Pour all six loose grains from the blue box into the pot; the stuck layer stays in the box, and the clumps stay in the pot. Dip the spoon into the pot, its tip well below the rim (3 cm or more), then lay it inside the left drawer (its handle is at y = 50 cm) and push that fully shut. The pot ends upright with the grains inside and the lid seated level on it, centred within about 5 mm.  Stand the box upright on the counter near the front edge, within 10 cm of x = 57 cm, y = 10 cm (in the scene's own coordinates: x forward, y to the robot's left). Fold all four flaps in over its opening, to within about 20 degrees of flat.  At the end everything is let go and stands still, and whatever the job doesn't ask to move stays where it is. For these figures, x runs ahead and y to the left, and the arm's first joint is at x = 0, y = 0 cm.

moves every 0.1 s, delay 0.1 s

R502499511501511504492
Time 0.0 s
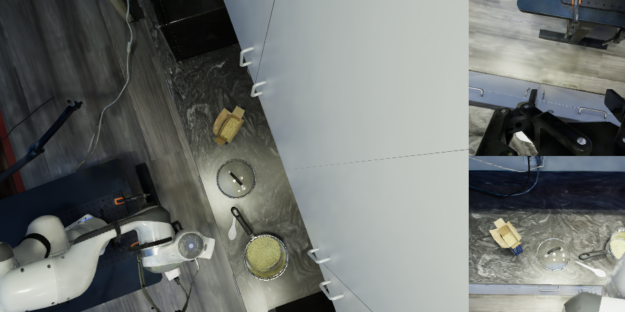C586 R449806190479597484451503587088e354695184

R505498523502521509492
R509502539505536515494
R516506550507545518500
R522511556509550520500
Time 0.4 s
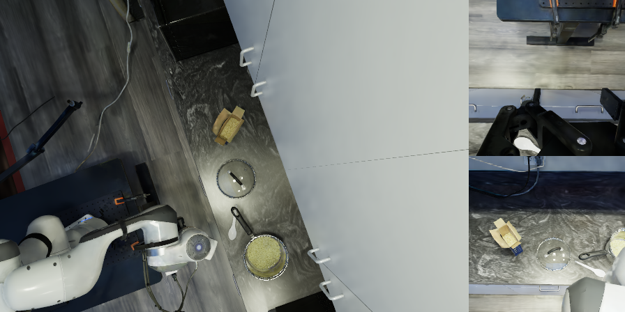C586 R448806197469595494471497596080e359696186

R524514558510552521500
R525514559511554521500
R525511560512554521500
R525508564513554520500
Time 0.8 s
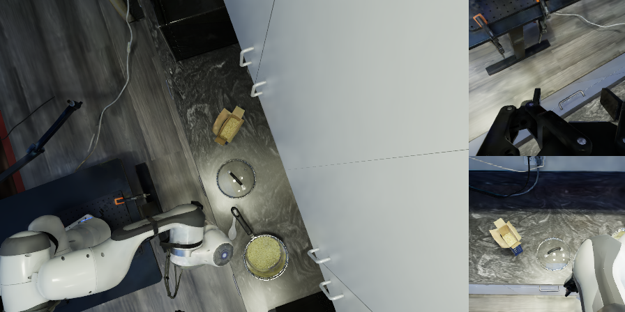C586 R453811215457587524524485596080e373700190

R524505566514554519500
R525503568514555517500
R525503568514555515500
R523503567513556513500
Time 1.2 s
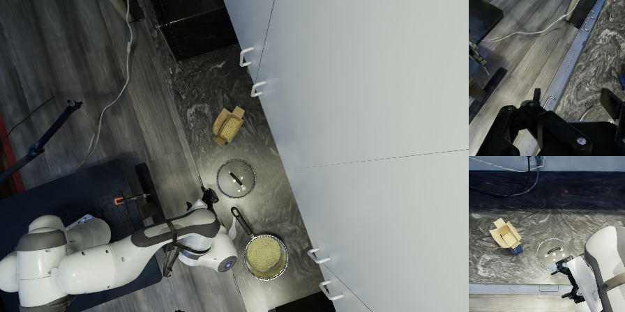C586 R461813236465573559572481566080e380703191

R520502566511556512500
R518498561509555512500
R515493557507555511500
R515489550506552511500
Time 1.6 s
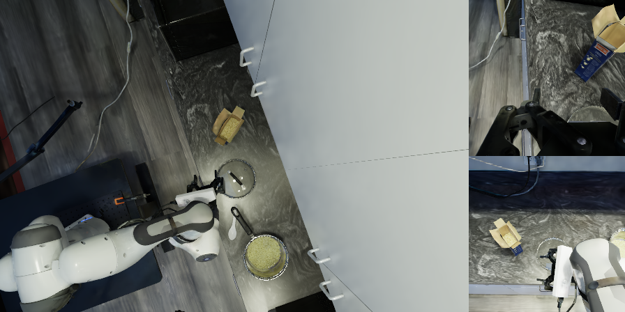C586 R470816257497561579598485515080e378702194

R514488545505549511500
R513493537505543510500
R514498533505538509500
R513506524505528507500
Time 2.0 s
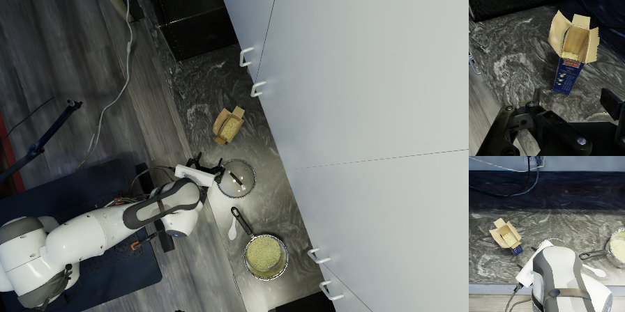C586 R476815272530558575594494467080e373701199

R516511518504520505500
R516511510502511502500
R515509504500506500500
R512505501500504499500
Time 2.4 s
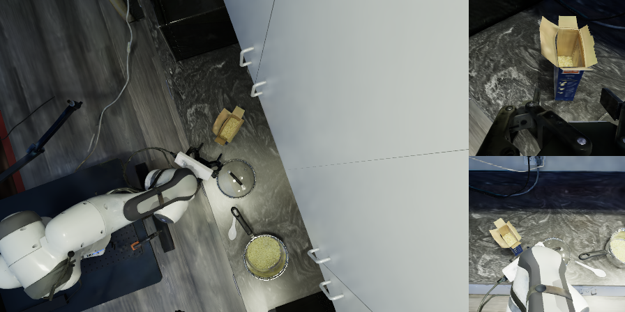C586 R477817278541558571586501450080e374702203

R510500501500503499500
R508498500
R507498500
R505499500
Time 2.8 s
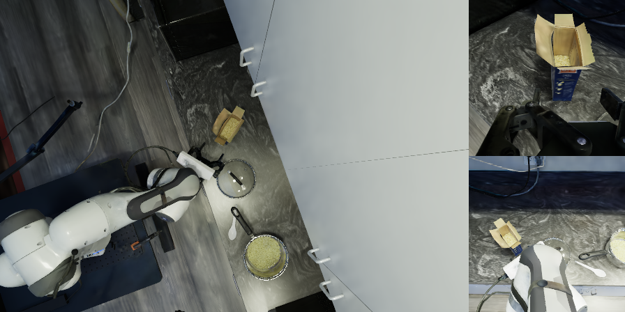C586 R478818278542558570585501448080e376703204

R503500501
hold
hold
hold
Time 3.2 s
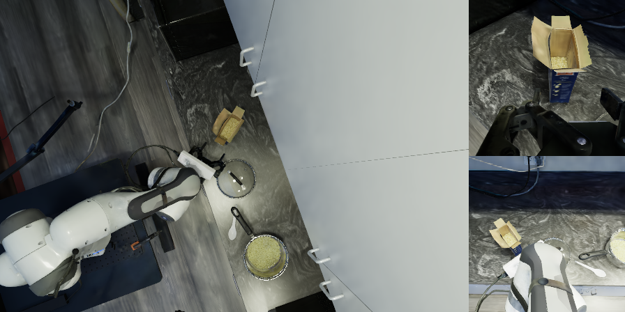C586 R479817278543557570585501447080e376703204

hold
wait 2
R502506503
R505512507
R508521512
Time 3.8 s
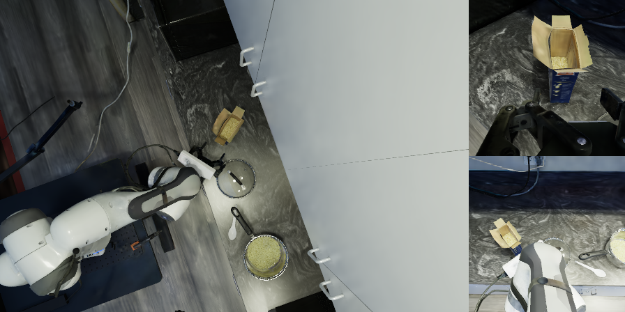C586 R480818279543557570585500447080e377704205

R510527517
R513530521
R515530524
R516527525
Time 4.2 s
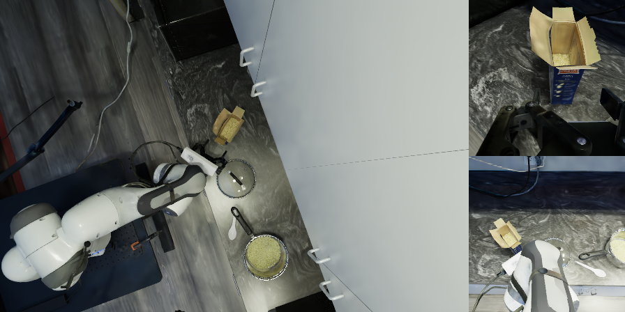C586 R482825282543558569585501447080e382707208

R516525526
R515521524
R514518522
R512513517
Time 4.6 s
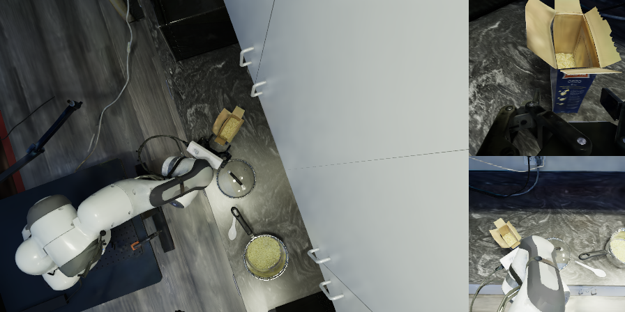C586 R485832289543557570585501447080e388713213

R510510514
R507506509
R504503506
R502501503
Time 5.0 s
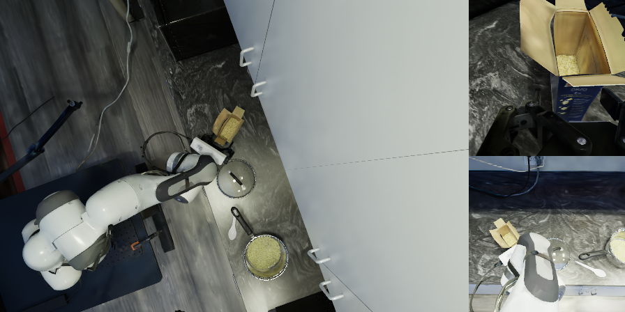C586 R488835292543557570585501447080e391716215

R500499502
hold
hold
hold
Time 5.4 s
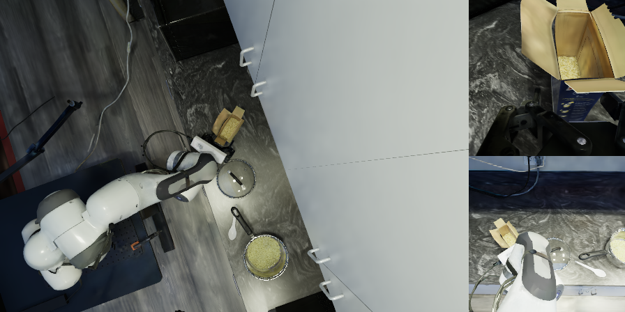C586 R488835293543557570585501447080e392717216

hold
hold
hold
hold
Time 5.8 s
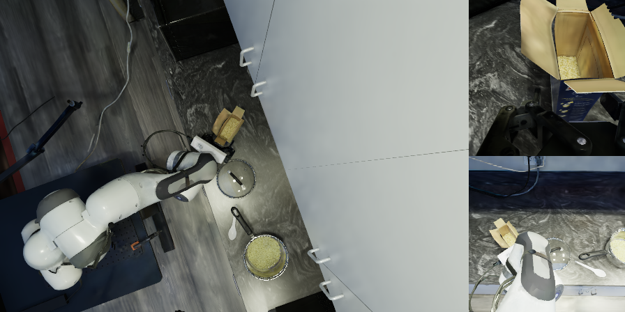C586 R488835293543558570585500447080e391717216

hold
hold
R499500500500500500460
R499500500500500500460
R499500500500500500460
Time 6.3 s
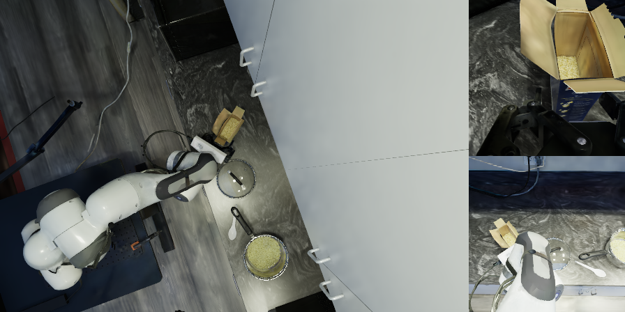C586 R488835293543557570585500447072e391717216

R499500500500500500460
R500500499500500500460
R500500499500500500460
R500500499500500500460
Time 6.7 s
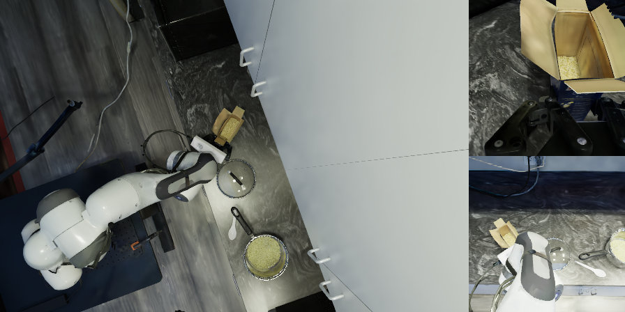C586 R488835293543557570585500447044e391717216

R500500499500500500460
R500500499500500500460
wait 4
R500495499
R500490499
R500476499
R500462498
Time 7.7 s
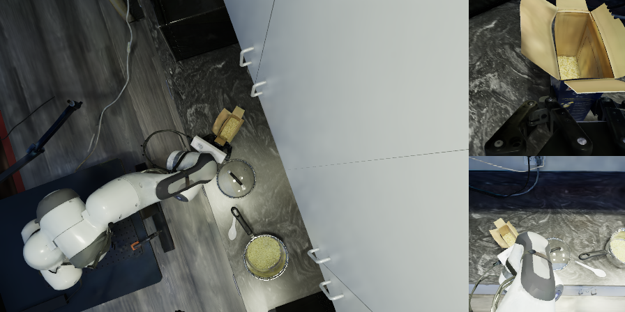C586 R488835293543558569585500447044e391716216

R503443484499499500490
R505430470497499501490
R507430450496499502490
R507435436495499503490
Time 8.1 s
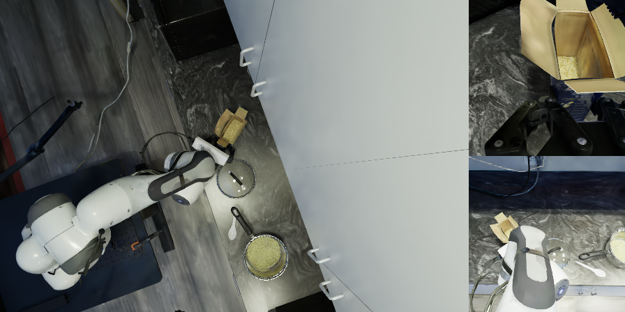C586 R492823288543560568585498447044e387712212

R506446426494498503490
R505455421493497504490
R504462422493496505490
R505465423491494507490
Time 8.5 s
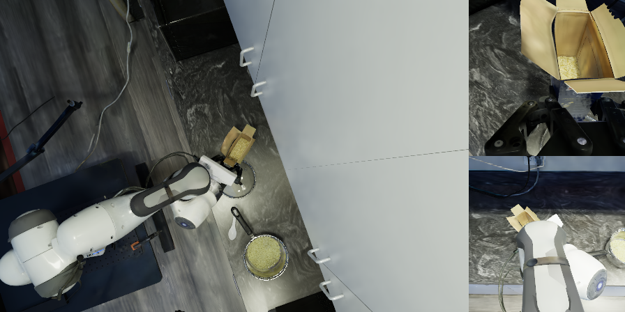C586 R499808266543565563585493448044e379704202

R506468424489493508490
R508470424487492508490
R511472424485490509490
R516473425483489509490
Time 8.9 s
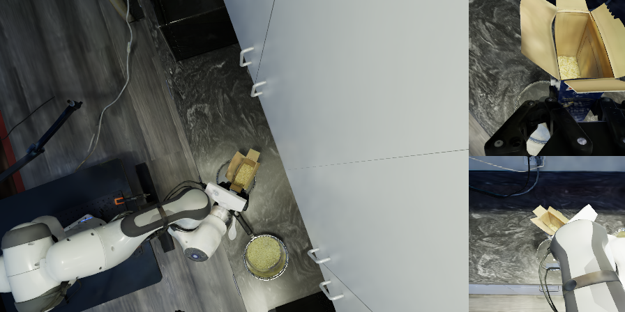C586 R502800241535575557589492456044e375701194

R521475424481488509490
R525478423479487509490
R530483422476486509490
R534488420474486509490
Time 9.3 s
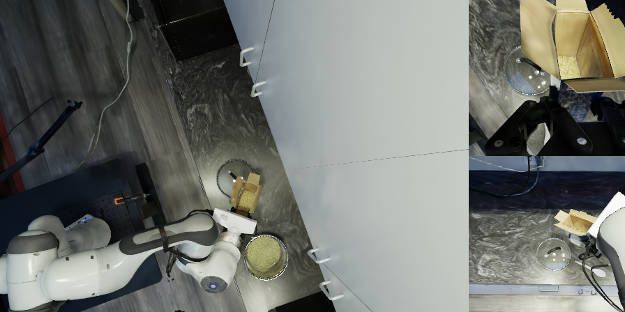C586 R505792217522586545595491470044e377702190

R538492419472486508490
R540494418471485507490
R541496417470484506490
R542497415469483506490
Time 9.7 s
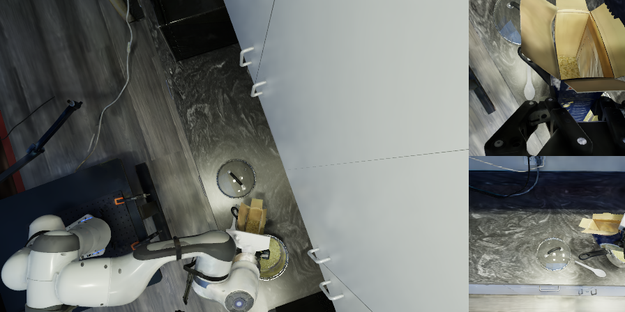C586 R513789193512596524599492486044e386706189

R543499414468484505490
R543500413468484505490
R544504413467485504490
R544506413466485503490
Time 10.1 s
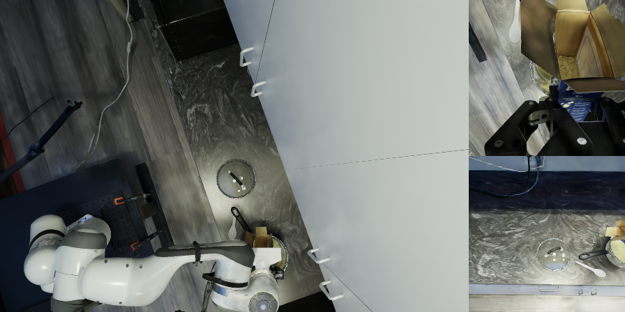C586 R522789168506600496600494504044e398715189

R538510425471487503490
R534513438475489502490
R526508460483493500490
R519502476489495500490
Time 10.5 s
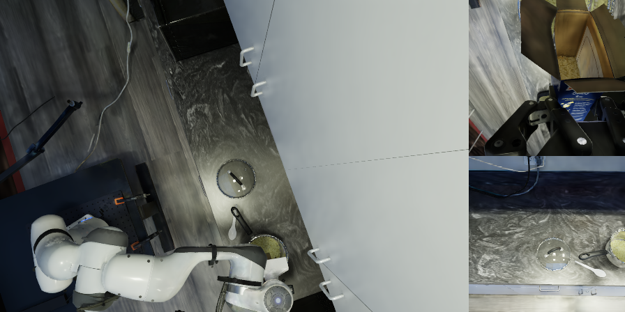C586 R530793148505596472599499516044e407724188

R513496487493497499490
R510492492495498499490
R508492492495498499490
R507494492496498500490
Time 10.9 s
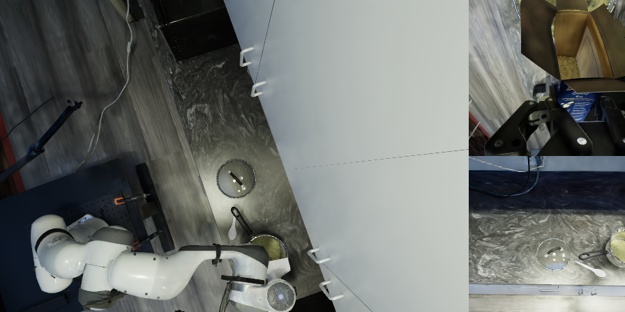C586 R532794145506595468598500518044e410727188

R506496493496499500490
R504499495
R502501497
hold
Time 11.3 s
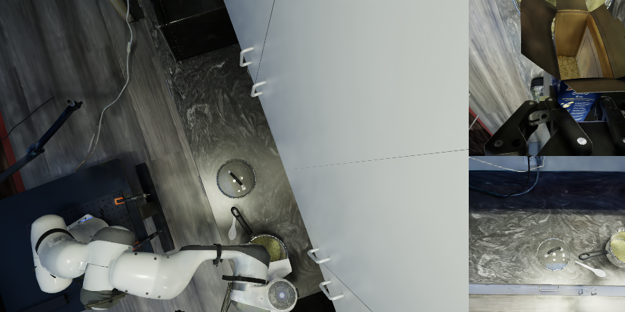C586 R534792143507593465598500520044e410728188

hold
R498499502
R498499502
R497499502
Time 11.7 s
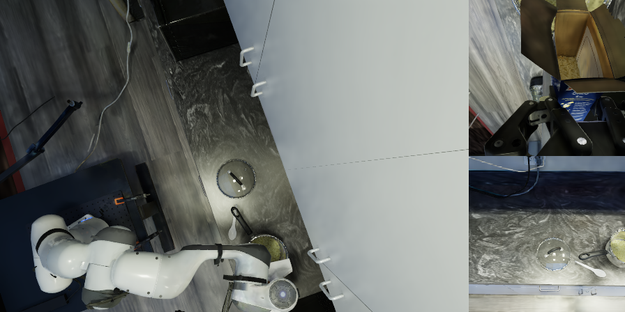C586 R535793143507593464598500520044e411729188

R498500502
R498500502
R498500502
hold
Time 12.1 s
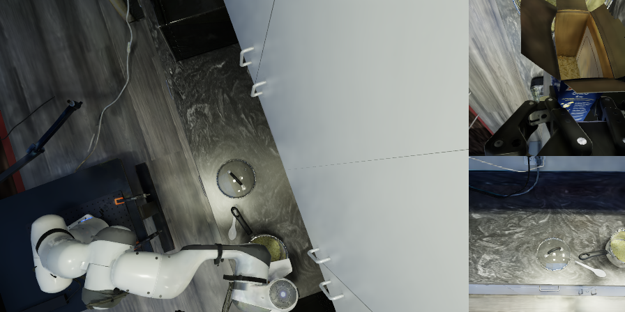C586 R534793143507593464598501520044e411729188

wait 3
R498500505493500498490
R497500510486500497490
R495501519476500495490
R492503526470500493490
R489504529467499492490
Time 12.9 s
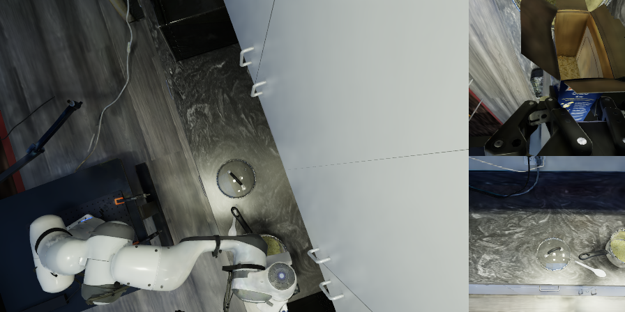C586 R535792145508586450598502519044e410728193

R487505528467499492490
R487504523469498492490
R488503518471498493490
R492503515473498493490
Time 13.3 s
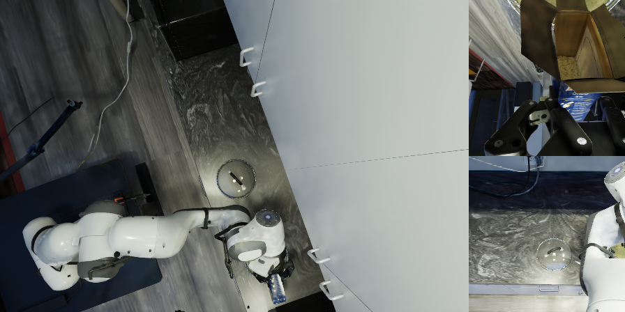C586 R533793156513564424598502518044e406727208

R494504514473498493490
R495503514473499494490
R495502515472499494490
R495500516472500494490
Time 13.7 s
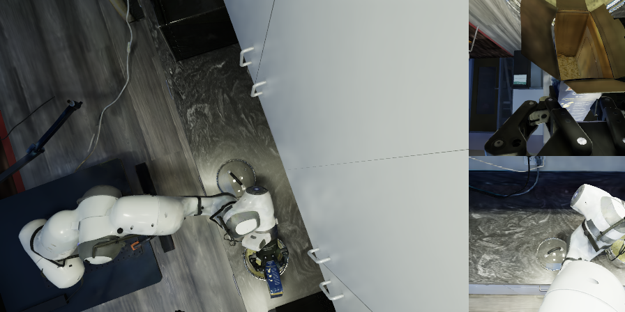C586 R530794162517541411598500519044e404731218

R496498517472500494490
R497497515475500495490
R500495513478499495490
R503492507484499496490
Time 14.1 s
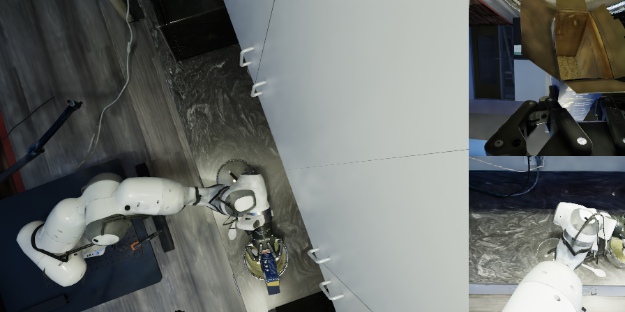C586 R528797167518519404598501519044e404739228

R505490502489499497490
R505489499493500498490
R505488498495500499490
R505489499496500499490
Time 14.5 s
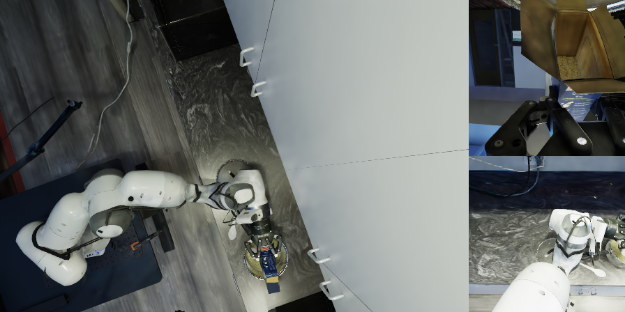C586 R528797169519510402598500519044e404743231

R504491499497499500490
R503494500
R502497500
R501499501
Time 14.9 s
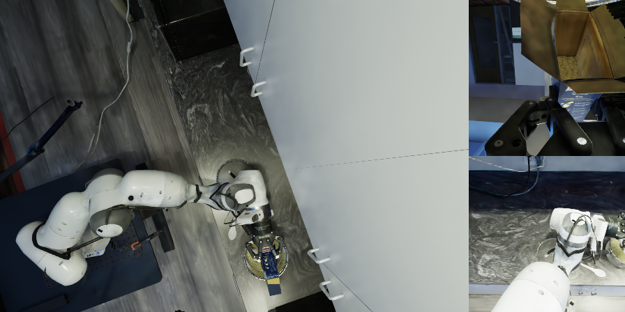C586 R528795168519508402598499519044e404744231

hold
hold
hold
hold
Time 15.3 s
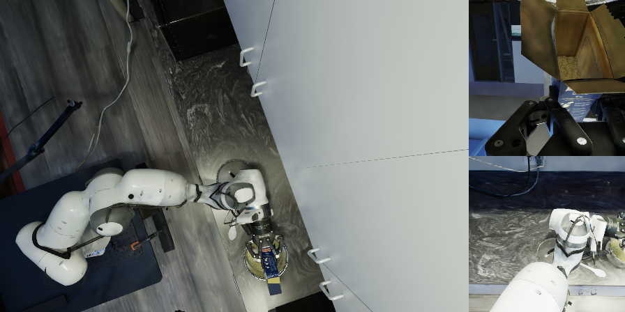C586 R529794169519506402598500519044e404745232

hold
hold
hold
hold
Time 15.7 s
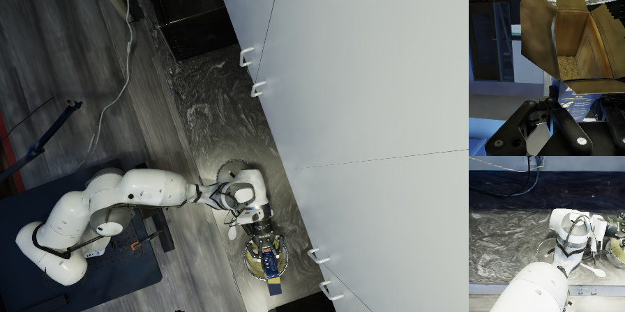C586 R529794169520506402598501520044e404745232

hold
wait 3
R501500492509501501490
R503499484517501503490
R504498474529501506490
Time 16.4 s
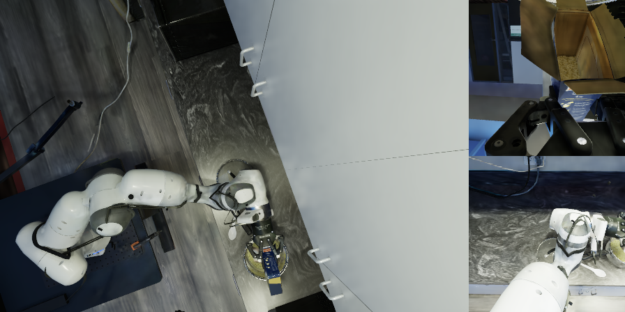C586 R530794168520508402598501520044e404743230

R504497467537501507490
R503495464545501509490
R501494465549501509490
R501493469552500509490
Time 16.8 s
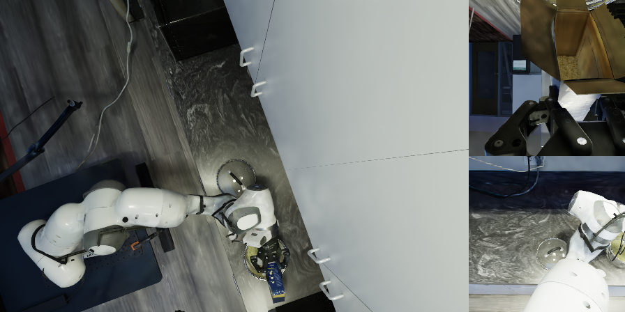C586 R532793157517539410598501519044e405734219

R503492474552500509490
R506493478553499509490
R508495480552499509490
R496490511547502509490
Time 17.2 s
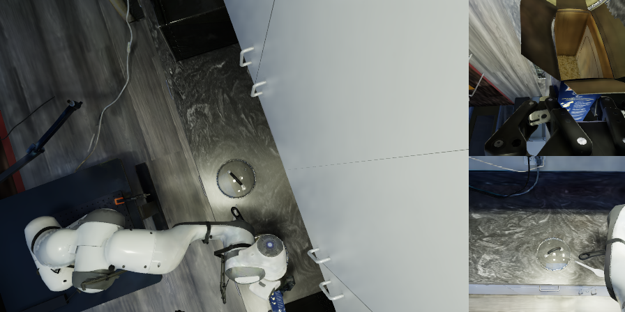C586 R532789145511580441598501519044e406724199

R485484543542504508490
R474486576539507507490
R466489597538508507490
R458495603538509506490
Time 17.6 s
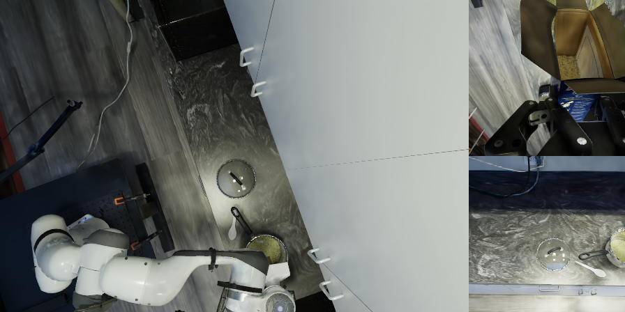C586 R528785151503598478599500515044e407723187

R452500600537510506490
R445507596536511506490
R439511595536511506490
R437515595535511505490
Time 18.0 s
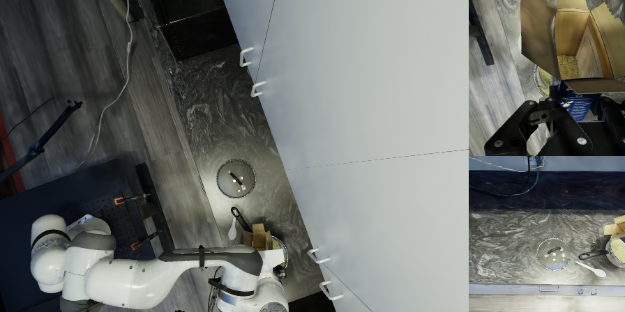C586 R519783177500599511600499509044e400717187

R436517595534511504490
R436520594532511503490
R435522594531511503490
R435525592528511502490
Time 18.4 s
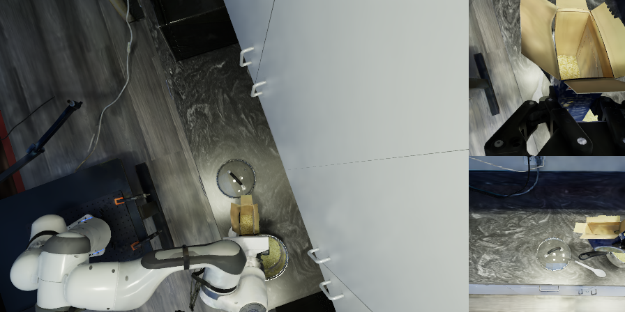C586 R507788202500591541600499502044e388708187

R435527590527511501490
R437530586524511500490
R438531583523511500490
R440534580520511500490
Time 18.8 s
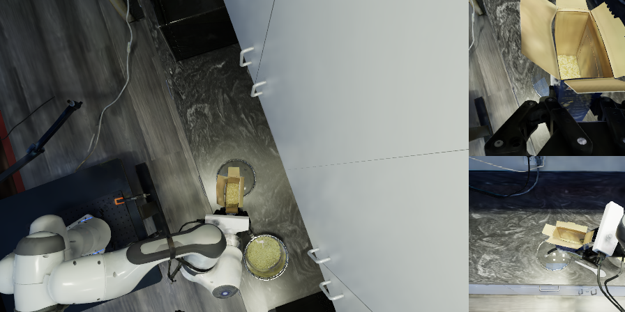C586 R493796228505578563600499494044e378702189

R442537577518512500490
R446542573516512500490
R449546569515512500490
R457555555512510501490
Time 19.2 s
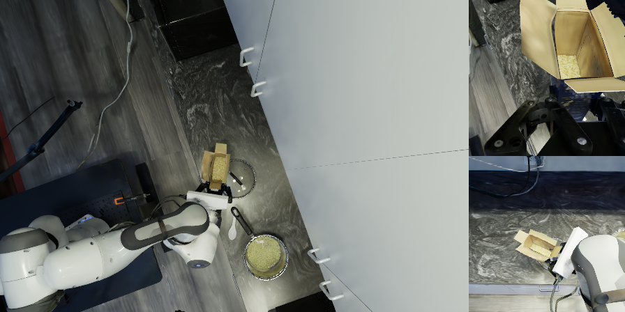C586 R480808251513565575599498485044e373700192

R466562543510508501490
R480558525507506502490
R492550513504505502490
R499537506503504503490
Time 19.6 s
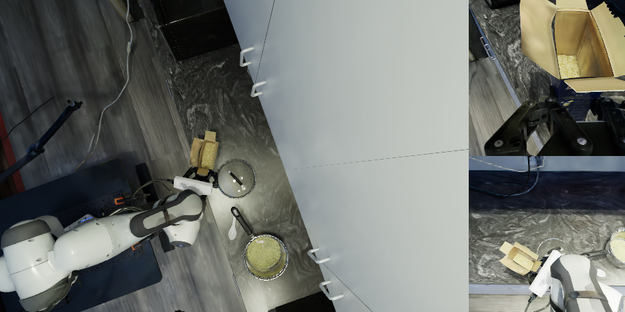C586 R469824264518559579598498480044e376702197

R502525505503504502490
R505515507503503502490
R506510507503503502490
R506506507504503502490
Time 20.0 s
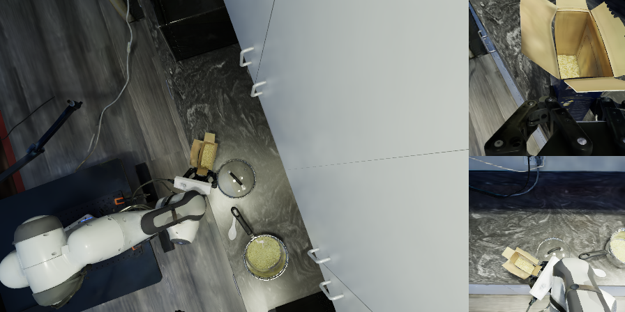C586 R468833263518560578598498479044e382705199

R505504507504504502490
R504502507504504502490
R503501506504504503490
R503501506503503503490
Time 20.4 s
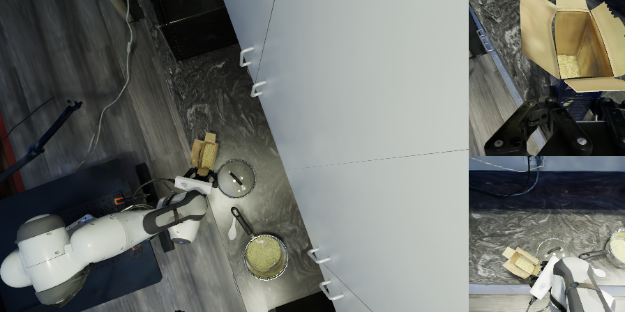C586 R469834263518559578598497479044e383706199

R503501506503503503490
R502501506503503503490
R501500506503502502490
R500500504502501502490
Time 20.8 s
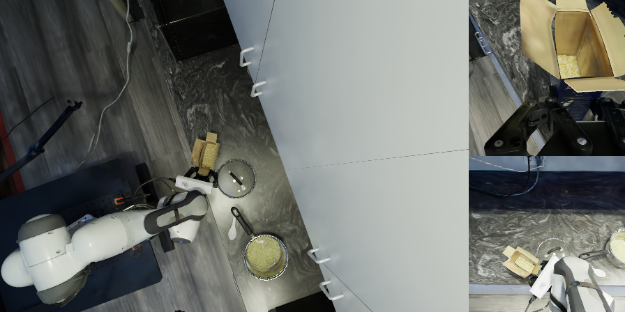C586 R469834264520558579597498477044e383706200

R500499502
hold
hold
hold
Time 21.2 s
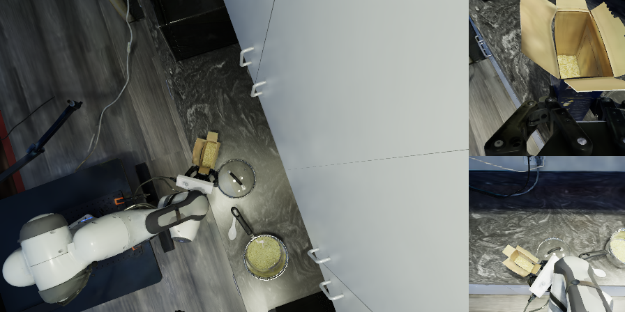C586 R470834265519558579597500476044e384706200

hold
hold
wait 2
R499500500500500500537
R499500500500500500537
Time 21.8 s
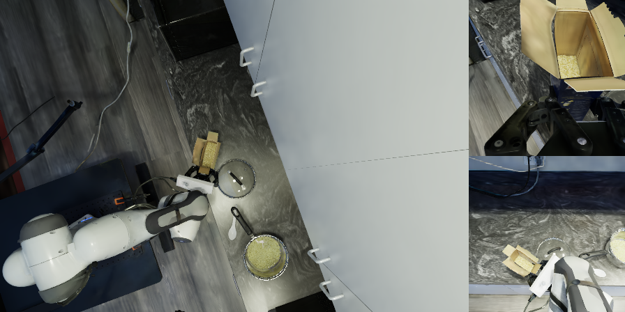C586 R470834265519557580597500476044e384706200

R499500500500500500537
R499500499500500500528
R498501499499500500519
R498501498499500500511
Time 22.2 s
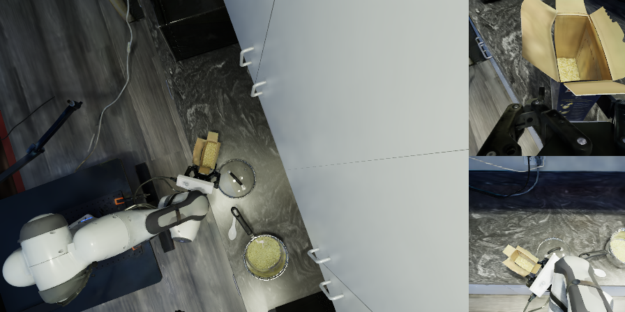C586 R470834265519557580597500476074e384706200

R498501498
R498501498
R498501498
R498501498
R498501498
R498501498
R498501498
R498501499
R497493490497500501500
